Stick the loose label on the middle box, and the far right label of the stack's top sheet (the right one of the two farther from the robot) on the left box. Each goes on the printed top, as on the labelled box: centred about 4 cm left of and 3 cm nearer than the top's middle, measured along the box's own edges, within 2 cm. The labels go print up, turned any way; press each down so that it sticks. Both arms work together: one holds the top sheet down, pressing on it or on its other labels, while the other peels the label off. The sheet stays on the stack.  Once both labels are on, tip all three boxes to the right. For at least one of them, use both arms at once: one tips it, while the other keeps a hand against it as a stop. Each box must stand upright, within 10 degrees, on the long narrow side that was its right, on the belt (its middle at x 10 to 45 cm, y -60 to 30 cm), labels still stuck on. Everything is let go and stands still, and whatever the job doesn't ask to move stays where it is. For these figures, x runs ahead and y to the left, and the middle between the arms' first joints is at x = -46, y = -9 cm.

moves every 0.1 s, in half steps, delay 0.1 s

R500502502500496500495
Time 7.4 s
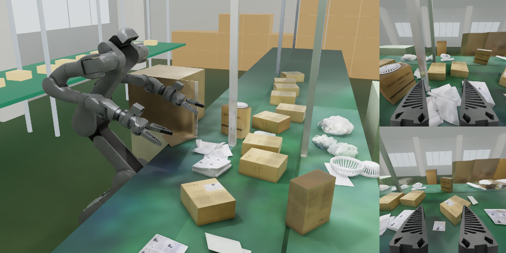C520 R469656637588535468465504407118e325608713 L514659761587538469467500406119e361604816

R499504504500492502495
R500510510500482502481
R500514516499474504485
R501520521499468506474
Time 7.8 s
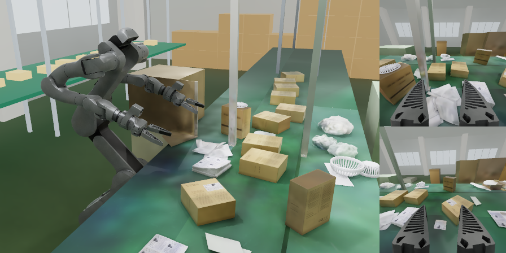C520 R469657638590536476473503404101e324610709 L514659761587538469467500406119e361604816

R503522523499466506482
R503522523499464504471
R501522523499462504482e488530409
R501520523499462506472e494528402
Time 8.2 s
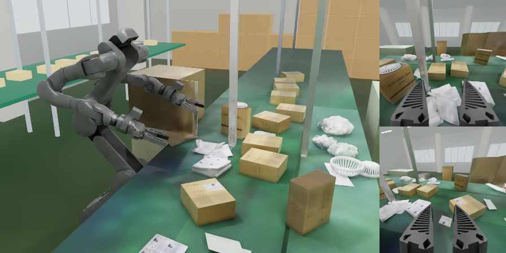C520 R469661643592539497497501400063e322616696 L514659761587538469467500406119e361604816

R503518523497462505483
R501518521497466503472
R503516515499472504483
R503510513500476502491
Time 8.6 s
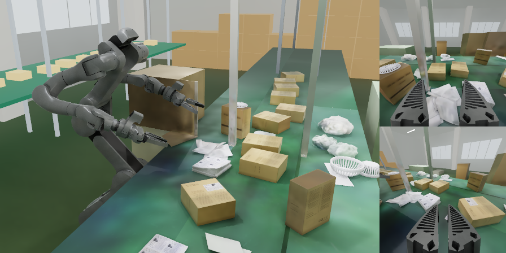C520 R468666647588543519521501402024e322621680 L514659761587538469467500406119e361604816

R502508511498480501489
R503506507498484501489
R503504507498484501495
R503504507500486502500
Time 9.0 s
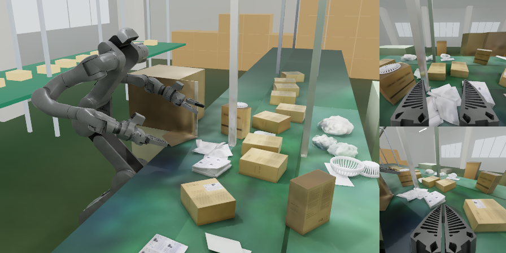C520 R468668649584545530534500406004e324623670 L514659761587538469467500406119e361604816

R503502505500488500496
R503502505500490500500
R504500501498494500500
R502496499
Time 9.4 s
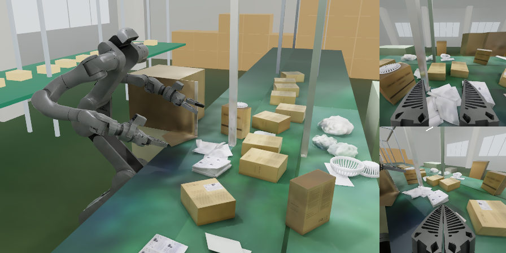C520 R468669651581546537541501409000e326624665 L514659761587538469467500406119e361604816

R502496499
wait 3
L498506483502506500500
L497510469502512500500
L494518445503520503495
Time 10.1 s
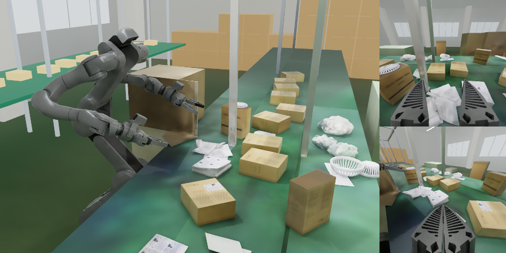C520 R468669651581546537541500409000e326624664 L514659759587538467465500406119e362605817

L493522435507524504495
L496516448506518501500
L496512446504520501496
L494520435505524503495
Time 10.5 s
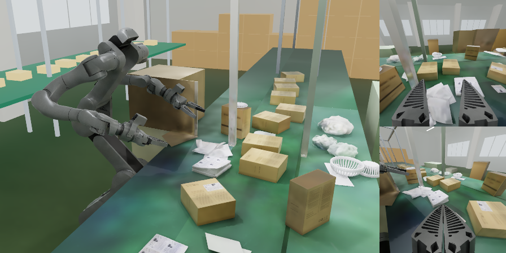C520 R468669651581546537541500409000e326624664 L512662748581540457453502412113e368611822

L494524429508526502500
L496514454504516501500
L496514454504516501500
L494520439506522501500
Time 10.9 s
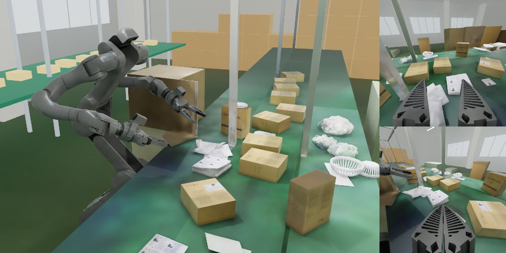C520 R468669651581546537541500409000e326624664 L511666737574543448441504420109e377618826

L494524429508526502500
L500514457506516501500
L500512457504516501491
L494518439506522501491
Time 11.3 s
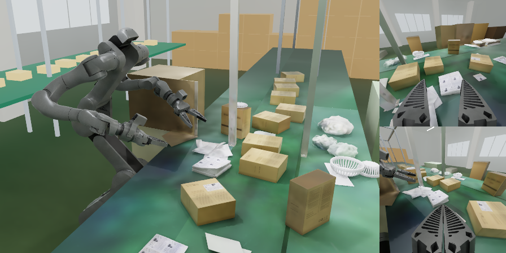C520 R468669651581546537541500409000e326624664 L510670726565546440430505428107e388626828

L494522429508526502500
L501512459504516499500
L503512460504516499496
L495520441505522503500
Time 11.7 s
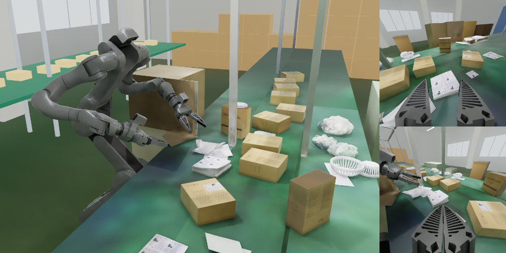C520 R468669651581546537541500409000e326624664 L508673715556549433421506439099e401633829

L496522429508526502500
L502510455504516501500
L502510457504516501496
L493518441505522503495
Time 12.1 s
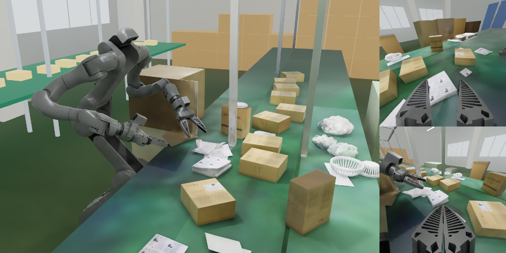C520 R468669651581546537541500409000e326624664 L507677704545553428413507451094e416639828

L496520429506526501500
L506510458504516499500
L506510458504516501500
L493518441505522503500
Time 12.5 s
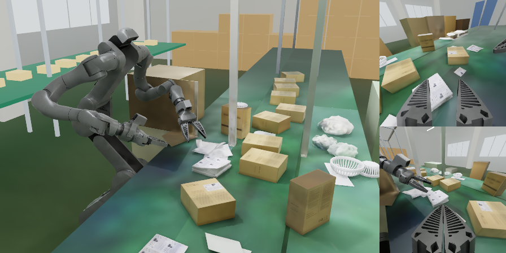C520 R468669651581546537541500409000e326624664 L506680693534556424407507463090e431642824

L498518430506524501500
L506508458502514500500
L506508458504516501491
L495518441505522503491
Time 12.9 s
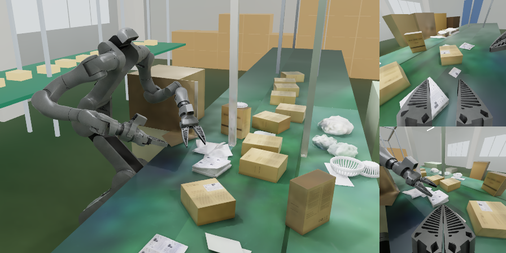C520 R468669651581546537541500409000e326624664 L504684682522559422403506477088e446643819

L502518431506524501500
L509506459502514499500
L508502457502516500496
L494514439503522503500
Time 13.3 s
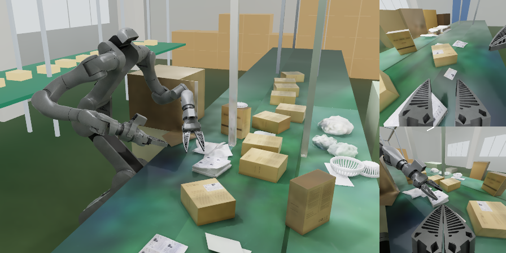C520 R468669651581546537541500409000e326624664 L503688671511562422401505490080e459642811

L501514426504524501500
L508502455502514500500
L510504455504514499500
L497518442506522501500
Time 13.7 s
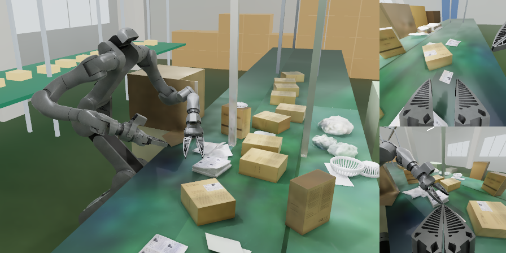C520 R468669651581546537541500409000e326624664 L501691661499564423400503504076e471640802

L504518429506524499500
L515506454502514499500
L508512457503514497493
L495534452509518498493
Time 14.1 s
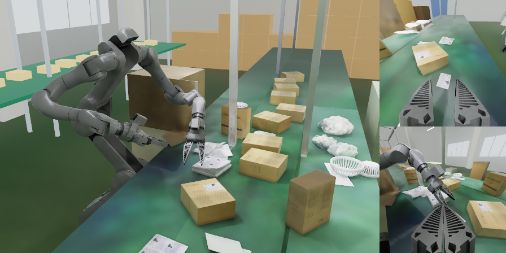C520 R468669651581546537541500409000e326624664 L500696650488567427402501518075e481636790

L495538441509522498500
L506518456505514497500
L505520468505510497500
L497532477507510497500
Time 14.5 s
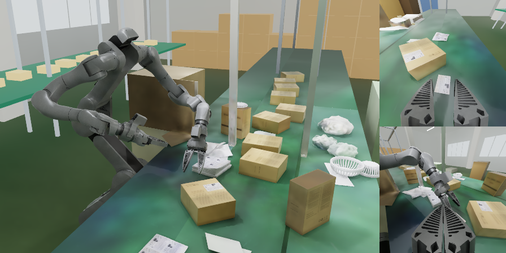C520 R468669651581546537541500409000e326624664 L498703642480571432404500529069e487631778

L495532478507510497500
L498524481505508497500
L497518485505506497500
L499516487505506497500
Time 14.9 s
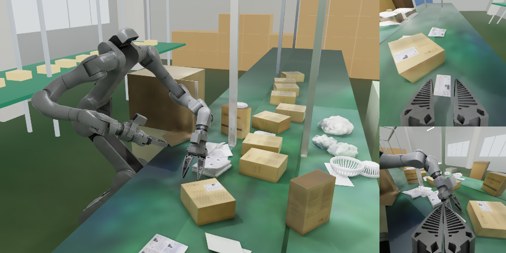C520 R468669651581546537541500409000e326624664 L497709639477574437406500534069e489629770

L500508492
L501506494
L499508496502502499500
L497510493
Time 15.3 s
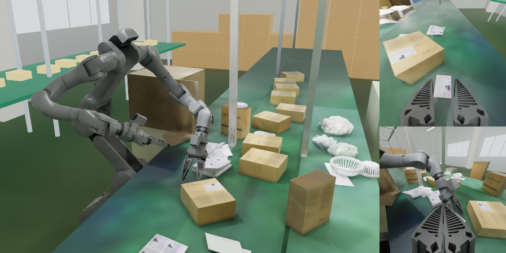C520 R468669651581546537541500409000e326624664 L497712637476575439407500536069e489627767

L499508494502504499500
L499510496
L501508494
L499506496
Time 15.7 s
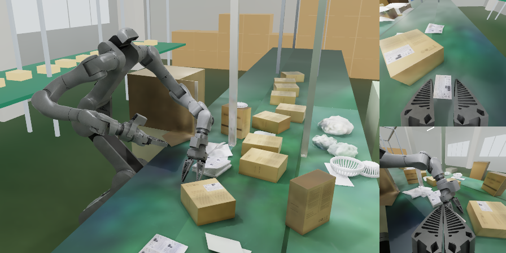C520 R468669651581546537541500409000e326624664 L496713636475576440407500538069e489627765

hold
hold
hold
hold
hold
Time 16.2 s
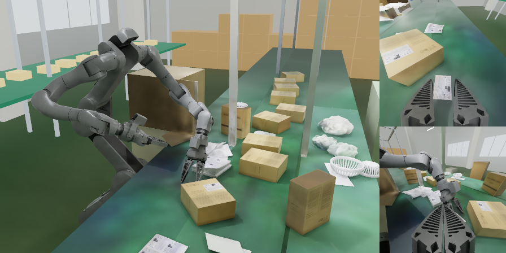C520 R468669651581546537541500409000e326624664 L496714636475576440408500538069e489626764

hold
L502504499
L502508499500502500500
L502510499
L500510498
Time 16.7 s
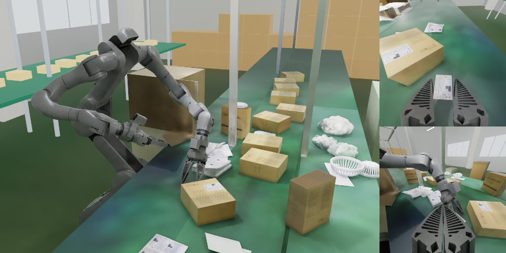C520 R468669651581546537541500409000e326624664 L497715636475576440408500539069e489626763

L499510498
L499510498
L500508498
L500508498
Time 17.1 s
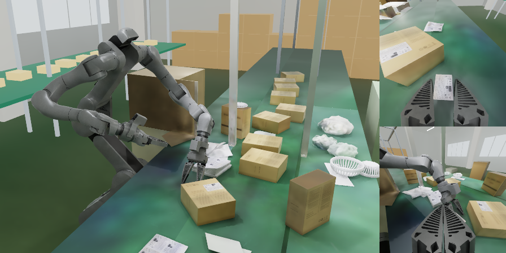C520 R468669651581546537541500409000e326624664 L496717635475576441408500539069e489626762

L500510498500500498500
L500510498
L500508498
L500506500
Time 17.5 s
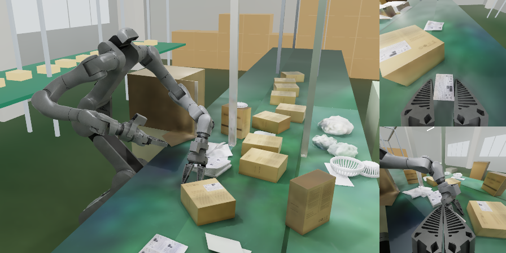C520 R468669651581546537541500409000e326624664 L497719635476577441408501539069e488626761

L498504500
hold
L498504500
L500506500
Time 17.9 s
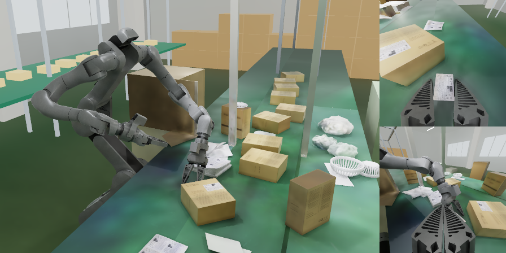C520 R468669651581546537541500409000e326624664 L497719635476577441408501539069e488626761

L500506502
L498504501
L498504500
L498504500
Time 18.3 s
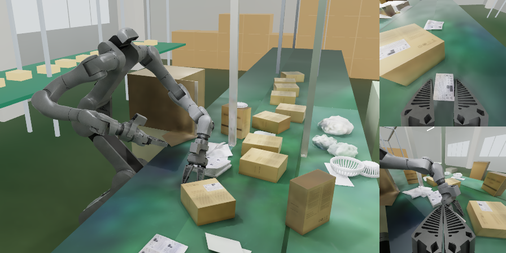C520 R468669651581546537541500409000e326624664 L497720635476577441408501539069e488626761

L500504500
L500504502
L500504502
L500506502
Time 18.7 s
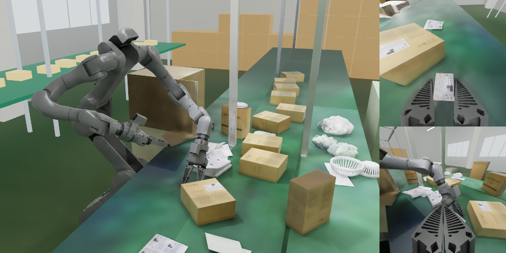C520 R468669651581546537541500409000e326624664 L497720635476577441408501539069e488626760

L500506502
L500500500
hold
hold
